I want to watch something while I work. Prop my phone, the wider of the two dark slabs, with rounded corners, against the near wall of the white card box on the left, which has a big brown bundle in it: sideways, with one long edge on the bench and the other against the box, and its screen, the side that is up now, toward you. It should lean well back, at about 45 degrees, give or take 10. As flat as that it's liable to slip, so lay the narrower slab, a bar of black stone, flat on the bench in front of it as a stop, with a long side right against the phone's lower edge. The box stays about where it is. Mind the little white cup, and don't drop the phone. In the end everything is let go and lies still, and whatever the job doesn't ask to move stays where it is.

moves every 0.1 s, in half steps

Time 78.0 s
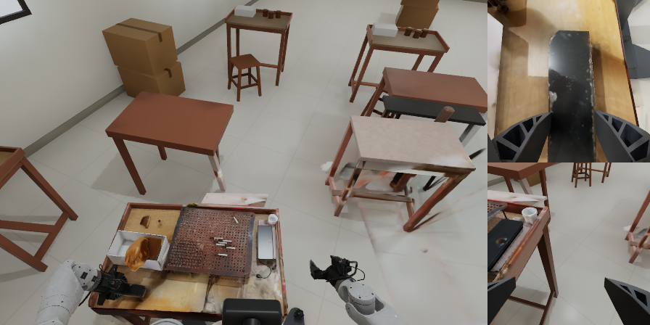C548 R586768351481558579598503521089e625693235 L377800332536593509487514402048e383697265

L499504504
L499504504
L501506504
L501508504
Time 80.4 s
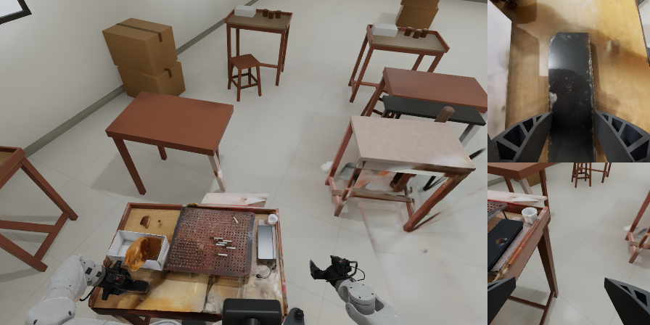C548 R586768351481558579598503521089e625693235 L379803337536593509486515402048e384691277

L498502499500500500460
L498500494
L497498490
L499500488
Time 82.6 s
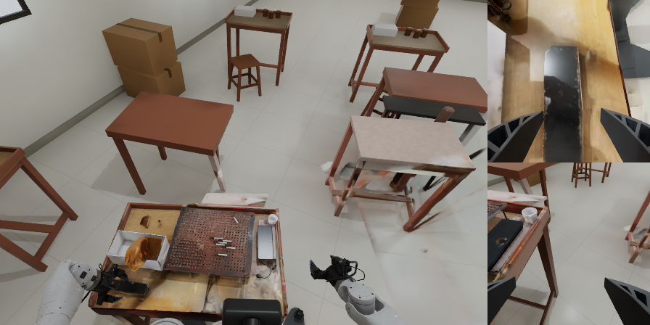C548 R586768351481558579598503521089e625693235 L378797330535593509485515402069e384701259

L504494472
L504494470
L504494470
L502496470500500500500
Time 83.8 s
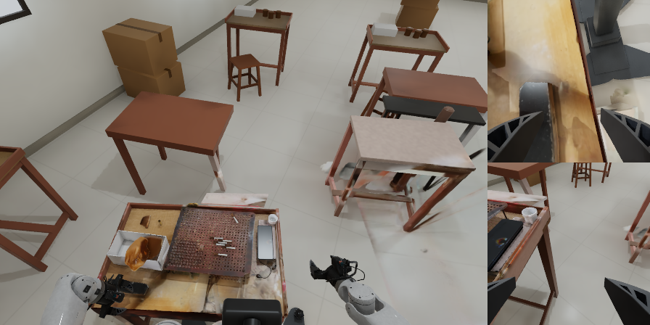C548 R586768351481558579598503521089e625693235 L388793319534594508478516404069e388705243

L520496490
L521496492501506502500
L523496493501508504500
L527494494502506501500
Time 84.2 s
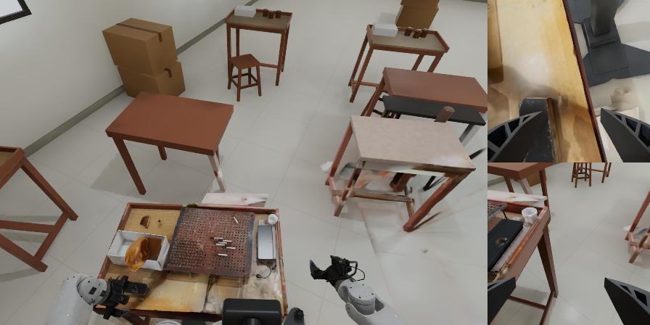C548 R586768351481558579598503521089e625693235 L393793318533594508474517405069e389706240

L527494494502506501500
L527496494501506502500
L527494494501506502500
L527494494501508504500
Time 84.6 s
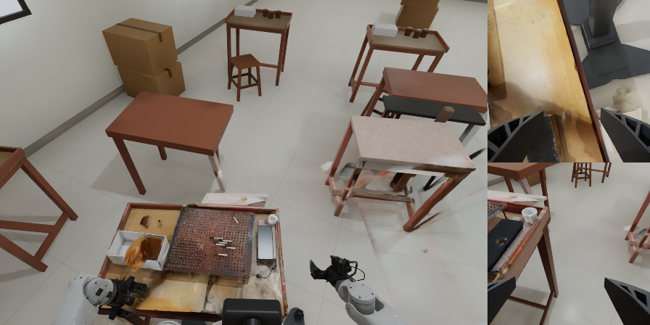C548 R586768351481558579598503521089e625693235 L399792317532594507469518406069e390706238

L523496493501506504500
L524496497501506502500
L525496499501506502500
L527494500501508502500
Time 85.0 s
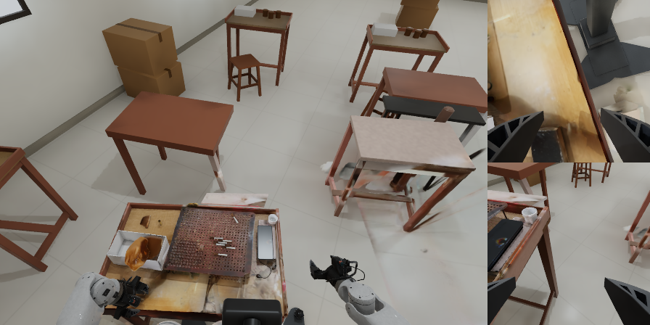C548 R586768351481558579598503521089e625693235 L404791317531595507465518408069e391706237

L529496498501508502500
L529496498501508504500
L530496497501508504500
L531496499501508502500
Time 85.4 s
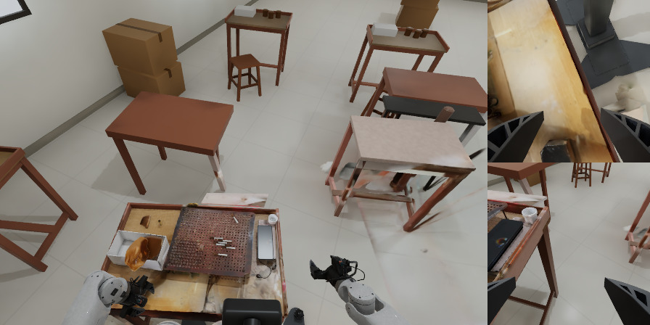C548 R586768351481558579598503521089e625693235 L410789317529596507460518410069e391706236

L525498499501506502500
L523498501501508502500
L526496505501508502500
L529496506502508501500
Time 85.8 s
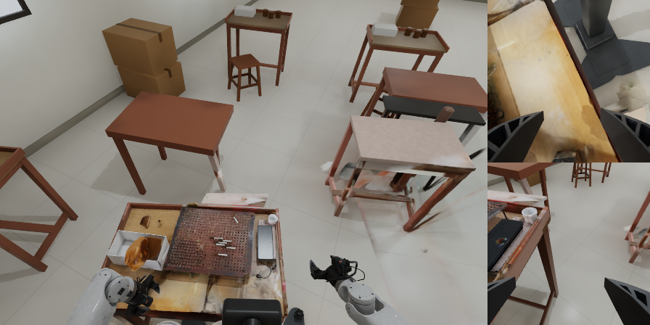C548 R586768351481558579598503521089e625693235 L415789318528596506455519412069e390706238

L529496508503510503500
L528496509501510504500
L529494508501510502500
L528494509502508501500
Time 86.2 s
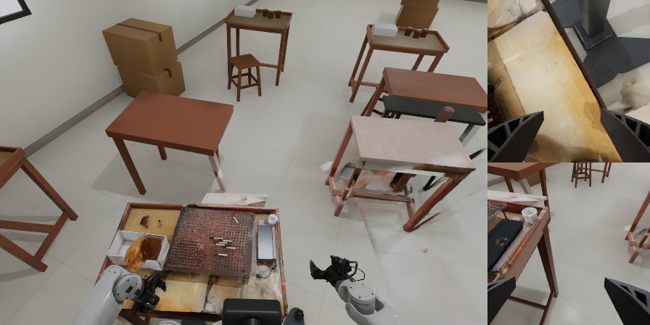C548 R586768351481558579598503521089e625693235 L420788319526596505450518415069e389705240

L525496507503508503500
L526496509501508504500
L528494510501508502500
L528494510502510501500
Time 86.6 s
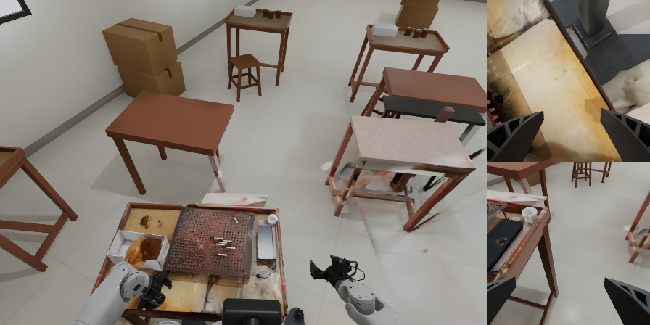C548 R586768351481558579598503521089e625693235 L426787321525597506445519419069e387704244

L528496510503510503500
L528496510501508504500
L528494510501508502500
L528494510502510501500
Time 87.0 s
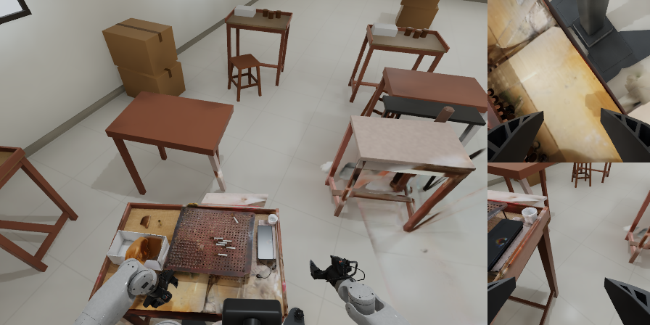C548 R586768351481558579598503521089e625693235 L431786323523597506440519422069e386702249

L526496509503508503500
L526496509501508504500
L528494509501510502500
L528494510502510501500
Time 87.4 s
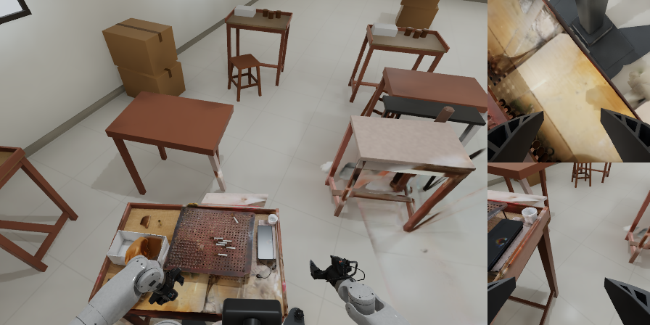C548 R586768351481558579598503521089e625693235 L436785325522597506436519426069e384700255

L528496510503508503500
L528496510501510504500
L528494509501510504500
L526494509501510504500
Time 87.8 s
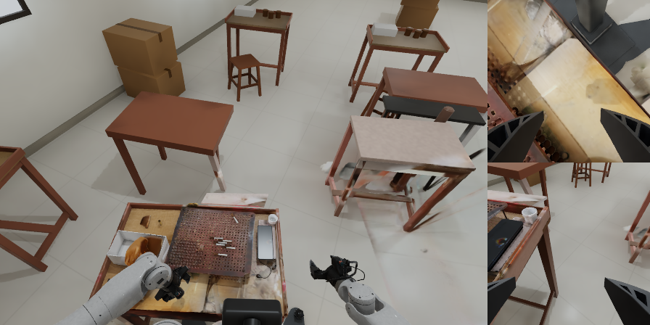C548 R586768351481558579598503521089e625693235 L442785327520598506431518430069e383697262

L525496507501508502500
L524496510501508502500
L526496509501508504500
L528496509503510503500
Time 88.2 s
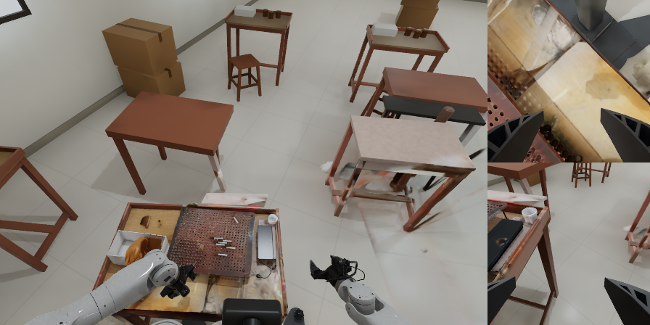C548 R586768351481558579598503521089e625693235 L447784329518598506427518434069e383693271

L529496508502510501500
L528496509501510502500
L527496507501510504500
L526496509501508504500
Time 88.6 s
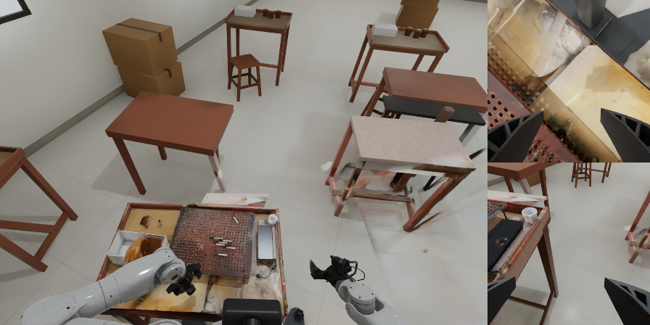C548 R586768351481558579598503521089e625693235 L452783331517598507423518438069e385688279

L525498507501508504500
L526498509501508504500
L527498507501510502500
L528496509501510504500
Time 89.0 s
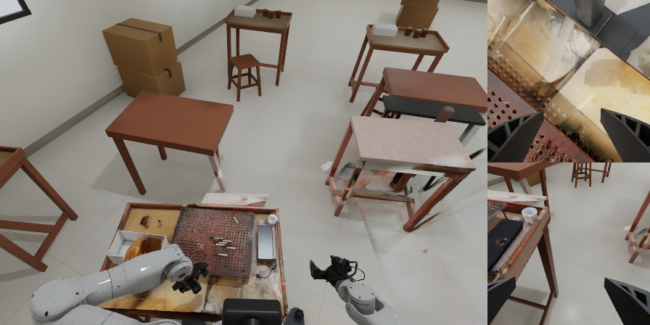C548 R586768351481558579598503521089e625693235 L458782333516599507420517443069e387684288

L526498511501508504500
L528498510501508504500
L526498511501508504500
L528498510501510502500
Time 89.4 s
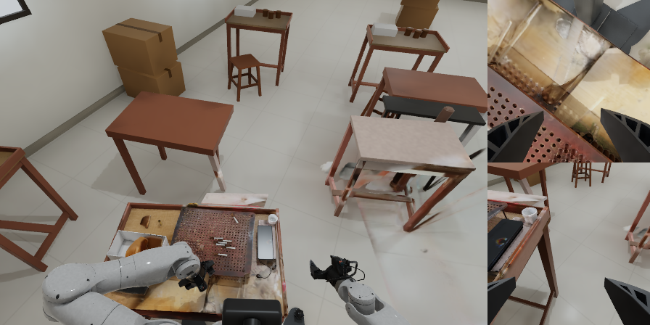C548 R586768351481558579598503521089e625693235 L463781335514599507416516448069e391681297

L524498510501508502500
L523498508501506502500
L526500509502508501500
L528500510503508503500
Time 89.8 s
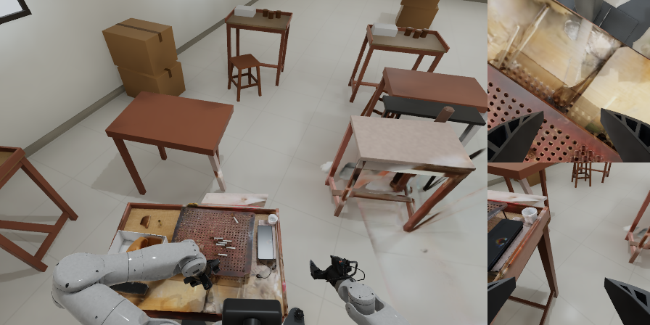C548 R586768351481558579598503521089e625693235 L468781337513599508414515452069e395679303

L528500510501508504500e533482540
L530498510501508502500
L527498513501508504500
L529498514503508503500
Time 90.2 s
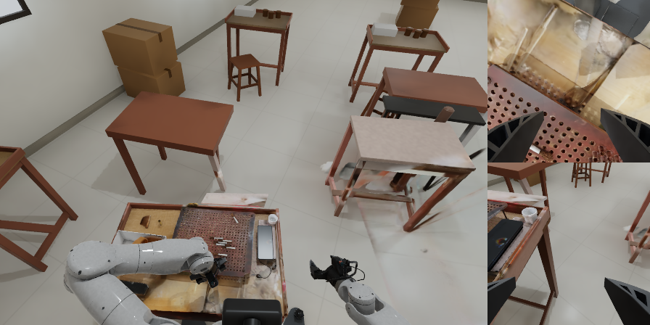C548 R586768351481558579598503521089e625693235 L473781339512599508411514456069e400676309

L526500511501508502500
L525500507501508502500
L526500511501506502500e534484530
L530502510501508502500e539482532
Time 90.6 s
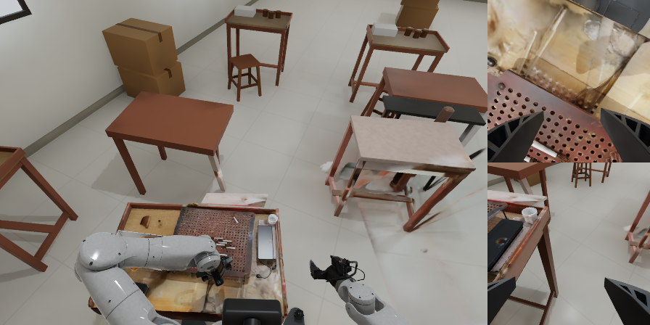C548 R586768351481558579598503521089e625693235 L479781341511599509409513461069e407674316

L527500513503508503500
L526500511503508503500
L529500512501508504500
L530502510501506504500
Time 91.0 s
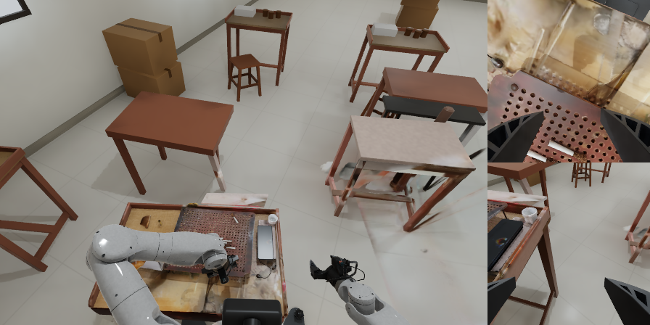C548 R586768351481558579598503521089e625693235 L484780344509599510407511466069e413672321

L528502509501506502500
L527502507501506502506e535486519
L528502510501508502506e539484520
L527500513503508503500
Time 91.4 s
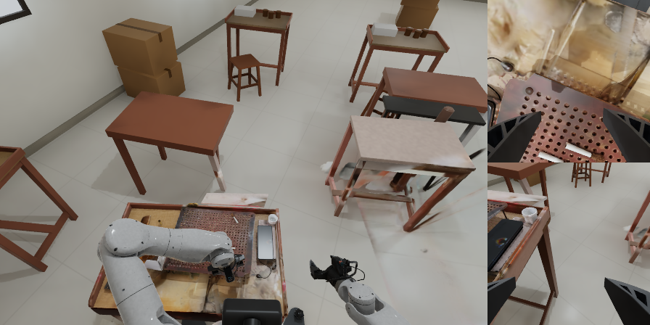C548 R586768351481558579598503521089e625693235 L489781346508599510405510471075e420671325

L527502513501506504500
L531502512501508502500
L530502510501508502500
L530502510501506502500e540490515
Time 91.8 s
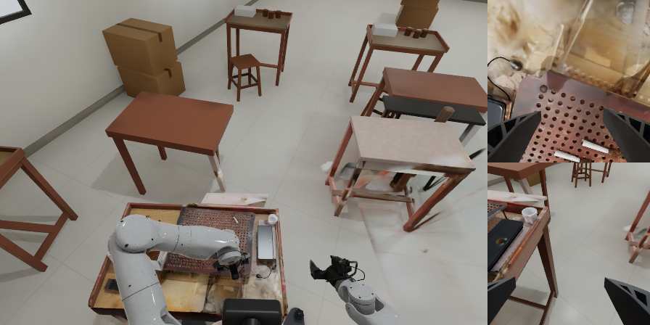C548 R586768351481558579598503521089e625693235 L495781348506599511404509475075e426670328

L528502509501506502500e539488513
L524502512503508503500
L526502511502508501500
L530504510501508502500
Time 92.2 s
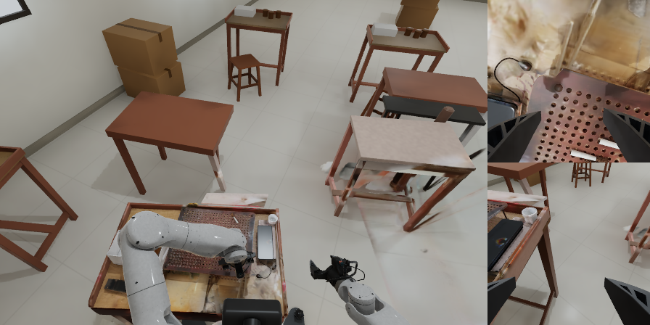C548 R586768351481558579598503521089e625693235 L499781350506599512402508479075e432669330

L532504509501506502500
L532504509501506502500e542492508
L529504508501508502500e544488508
L527502513503508503500
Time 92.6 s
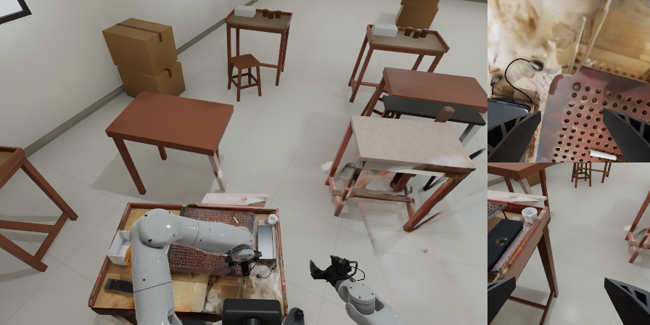C548 R586768351481558579598503521089e625693235 L505782353505599513401507485075e440668332

L524500512501506502500
L526502509501506502506
L529504508501506502506
L531504507501508502500
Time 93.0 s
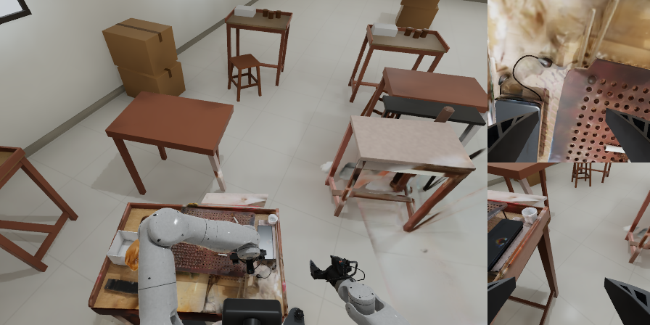C548 R586768351481558579598503521089e625693235 L510782355504599514401505488080e445669333

L532502509501506502500e542494502
L529502508501506502500e544492502
L529502512503508503500
L527502513503508503500
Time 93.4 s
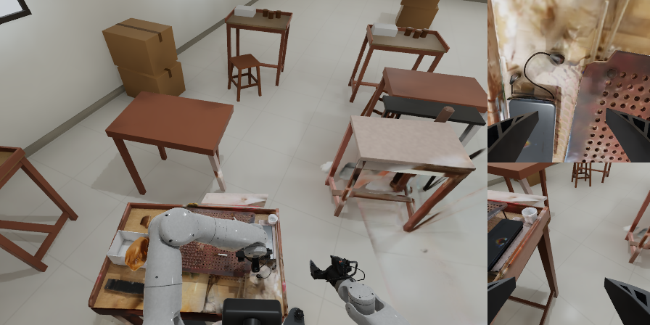C548 R586768351481558579598503521089e625693235 L516783357503599515400504494080e453668333

L526504509501506502500
L526504505501506502500
L525502505e535496498
L524502503501506502500e534494496
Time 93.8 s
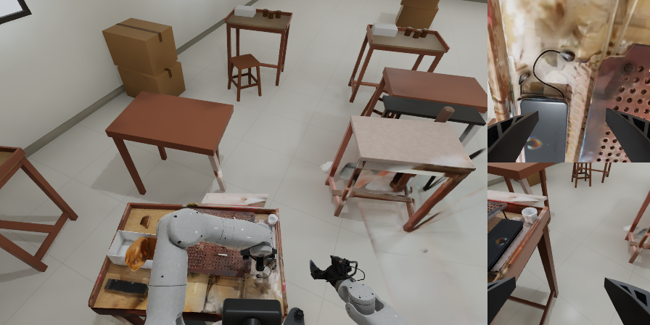C548 R586768351481558579598503521089e625693235 L521783359502599515400503497080e459668333

L517500509
L515502508501504502500
L514502504
L515504502500504500500
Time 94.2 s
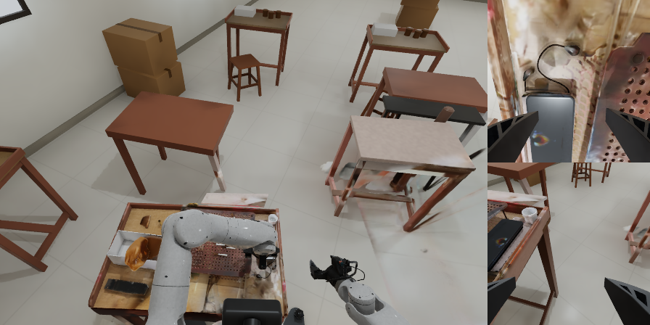C548 R586768351481558579598503521089e625693235 L523783361501599516400501500080e462668333

L515502500e524494495
L515502500500504500500e525492495
L508500506
L510500505
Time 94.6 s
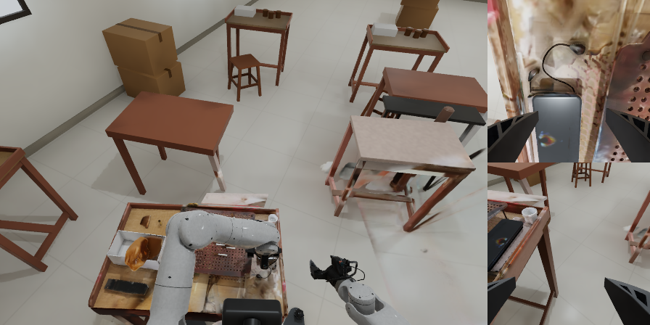C548 R586768351481558579598503521089e625693235 L525783361502599517400501502080e466668332

L509502503501502502500
L511502501
L513502500
L513502500498504501500e521496494
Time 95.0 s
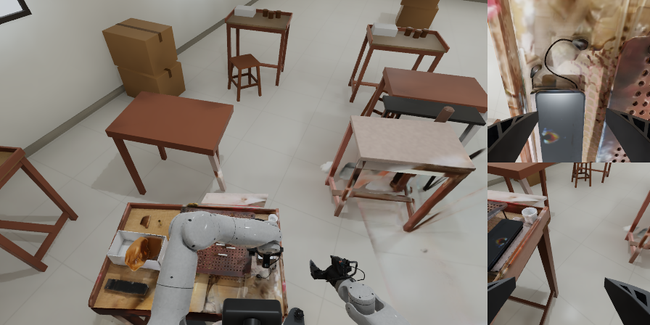C548 R586768351481558579598503521089e625693235 L527784362501599517400501503080e468668332

L512504499e523494493
L508500506
L510500505502502501500
L507500502
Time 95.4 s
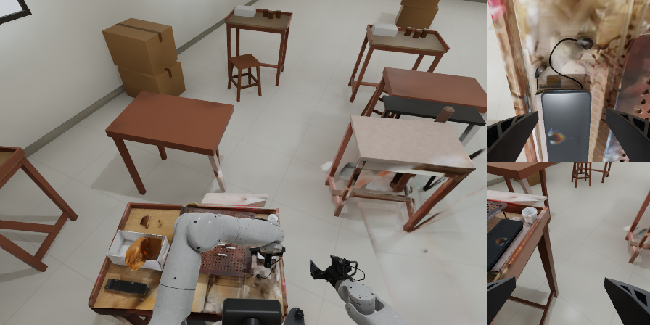C548 R586768351481558579598503521089e625693235 L529784363501599517400500505080e471668331

hold
hold
hold
L503512503500500500506
L504522507500498500506
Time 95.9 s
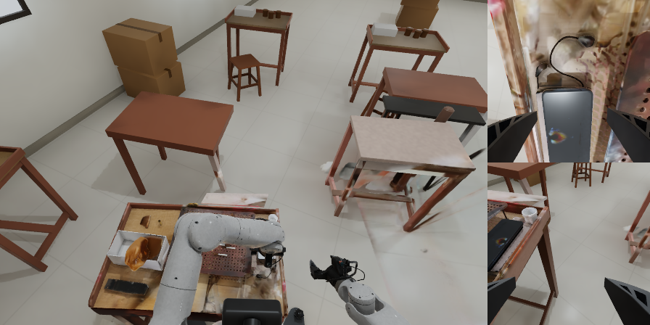C548 R586768351481558579598503521089e625693235 L529785363501598518400500505084e472668331

L504528505
L504526505
L504522505
L502516501
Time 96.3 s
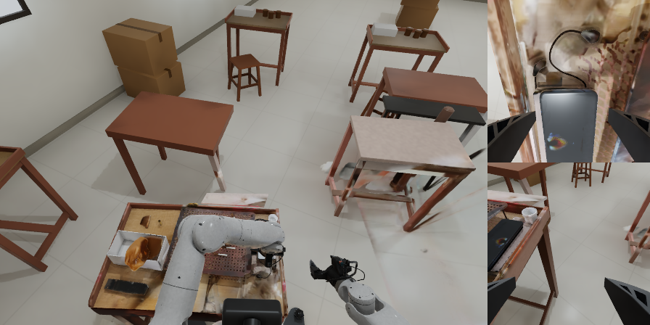C548 R586768351481558579598503521089e625693235 L530789365500598518400500504086e473672332

L502516499
L502516499498498501500
L502516499
L502516499e514504498
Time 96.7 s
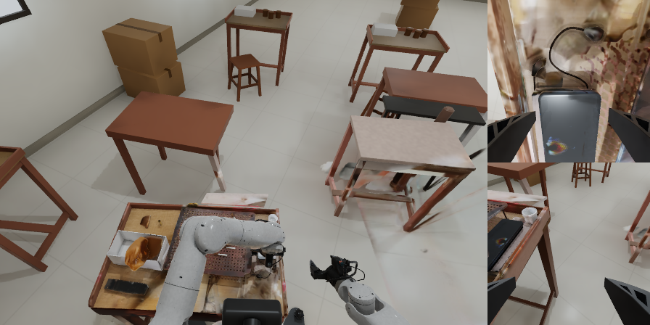C548 R586768351481558579598503521089e625693235 L530792366500598517400500503086e474674332

L502516499e513504496
L502510499
L502508499
L501510498
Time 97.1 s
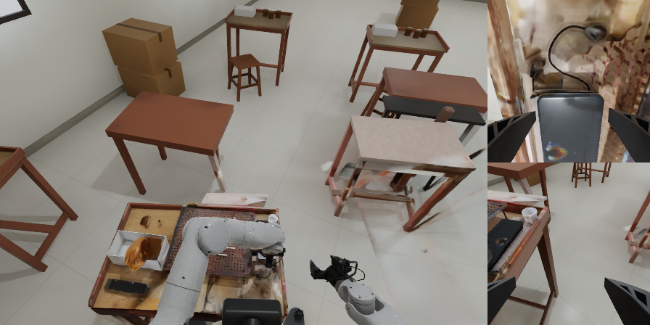C548 R586768351481558579598503521089e625693235 L530793366500598517400499503086e476675332

L499512498
L501512498
L501512498
L501508498
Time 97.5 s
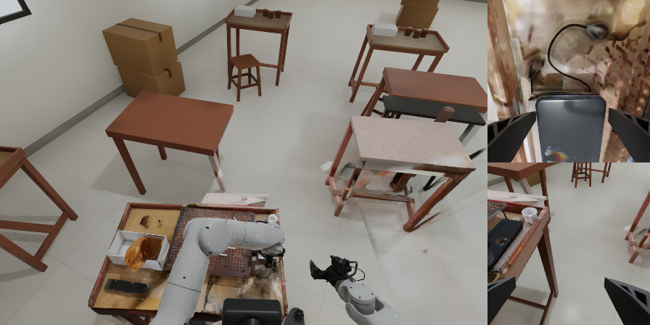C548 R586768351481558579598503521089e625693235 L530795366500598517400499503086e477676332

L499510498
L500512500
L501512498
L501512498e512502497
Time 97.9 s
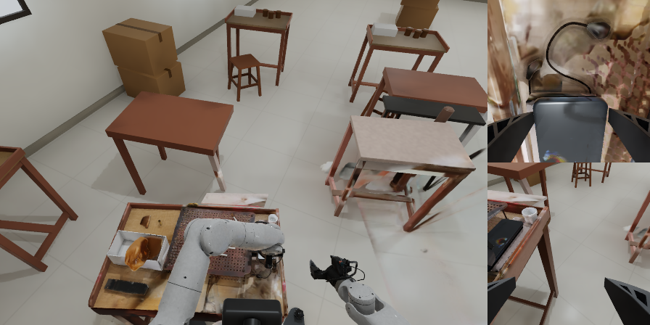C548 R586768351481558579598503521089e625693235 L530797367500599517400500503086e477677332

L501512498e512502497
L500506500
L502502499499500498460
L501502498499500498460
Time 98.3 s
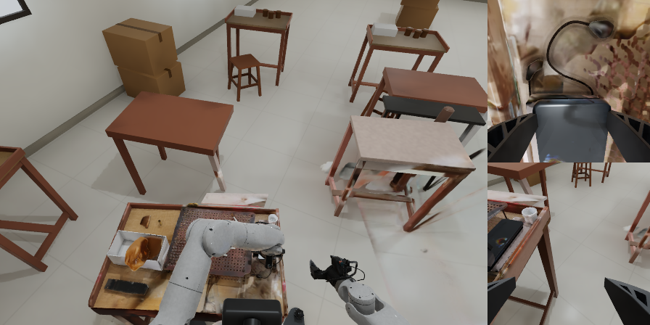C548 R586768351481558579598503521089e625693235 L531798367500598517400500503074e478678332

L499502496498500501460
L499502496498500501460
L499502498500500500460
hold
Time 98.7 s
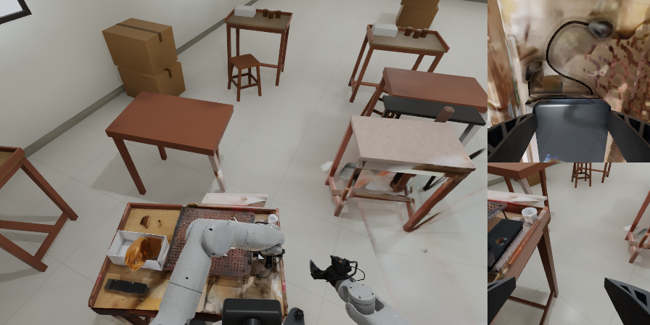C548 R586768351481558579598503521089e625693235 L530798367500598517400500503074e478677332

hold
hold
hold
L499474490
L499446484
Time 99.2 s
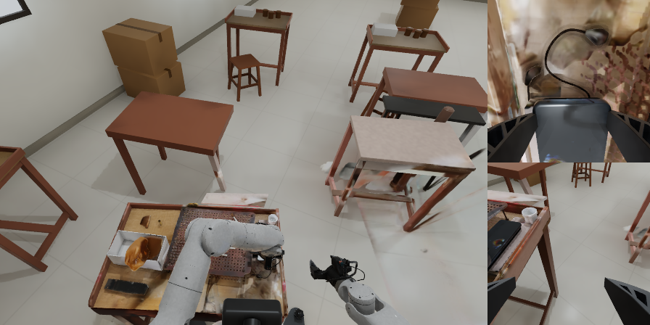C548 R586768351481558579598503521089e625693235 L530796364500599516400499503074e477675331

L499416484500498500490
L493402483502496499490
L486432489504492499490
L480466496504490499490e468476499
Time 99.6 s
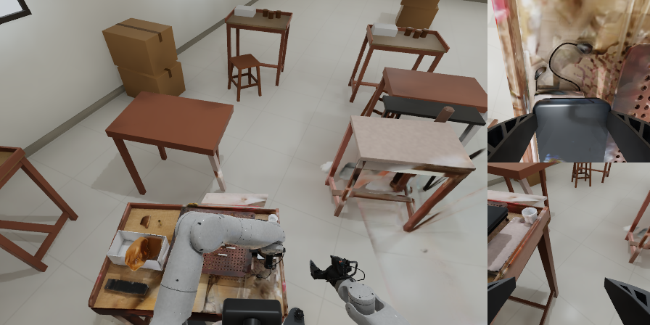C548 R586768351481558579598503521089e625693235 L527782361499599517400499499074e473664329

L475486493500490500490e470492505
L477488492500490500490
L477488492500488500490
L477486492500488500490
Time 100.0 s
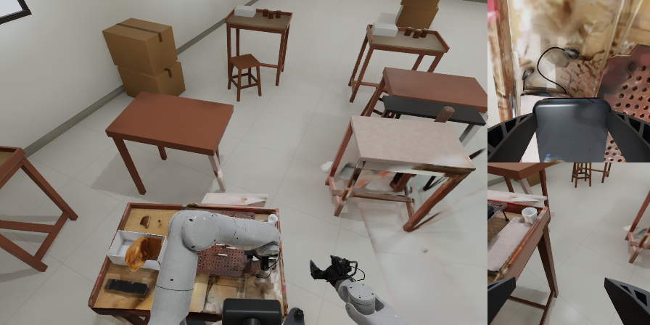C548 R586768351481558579598503521089e625693235 L522781359497599516400499491074e468662330

L475486495500490500490
L475490495502490499490
L475492495502488499490
L473494493500488500490
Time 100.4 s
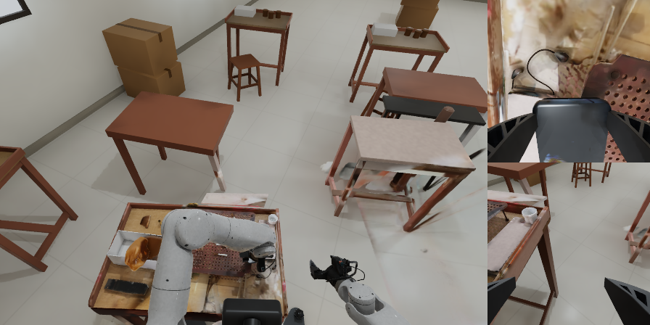C548 R586768351481558579598503521089e625693235 L517780357496599516401499483074e464660329

L472494496500488500490
L472494496501488502490
L473492493501490502490
L474492495500490500490
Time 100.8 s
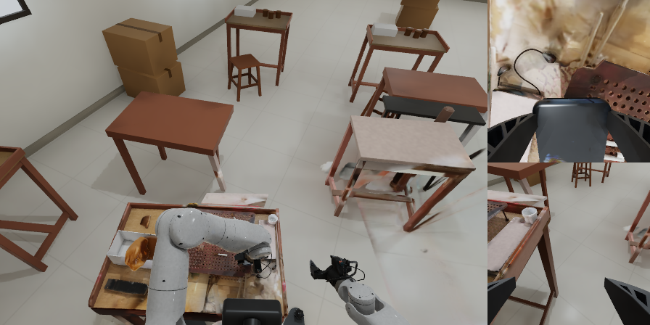C548 R586768351481558579598503521089e625693235 L511780355494599515403498476074e461659329

L474494495502488499490
L472494496502488499490
L473494493500490500490
L472494496501488502490
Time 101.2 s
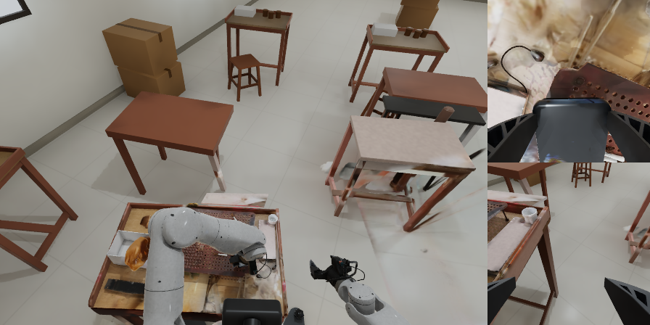C548 R586768351481558579598503521089e625693235 L505779353492599515405497468074e456658329

L473494493501488502490
L473494493500488500490e473498500
L474494495500488500490e470500498
L475496493500488500490
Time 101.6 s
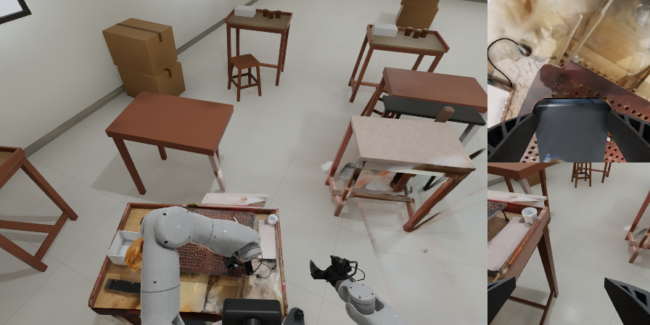C548 R586768351481558579598503521089e625693235 L499779351490599514409497460074e452657328

L476498488500490500490
L474498489500488500490
L472496491500488500490
L474494491500488500490
